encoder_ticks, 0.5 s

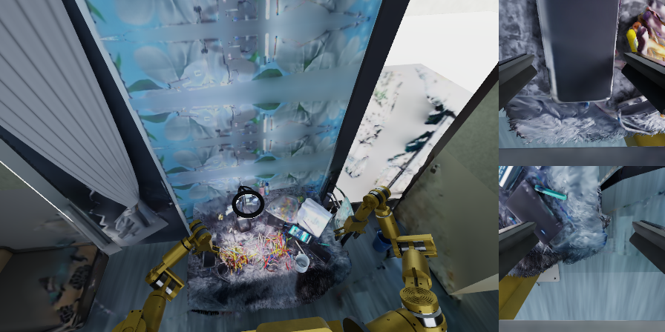R joints -46 40 86 -99 57 134 28, 441 -468 163, 3 0 -100, -1 -100 0, 91. L joints 31 73 -39 -74 -52 107 -55, 475 313 33, 0 1 -100, -4 -100 -1, 88. Camera -58 78 1318, 70 -4 -71, -9 -99 -3
1520,2500,3022,921,2694,3576,2364,91,2397,2880,1605,1203,1462,3270,1427,88

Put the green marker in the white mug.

1525,2501,3019,928,2690,3575,2360,91,2369,2879,1591,1184,1444,3310,1410,87
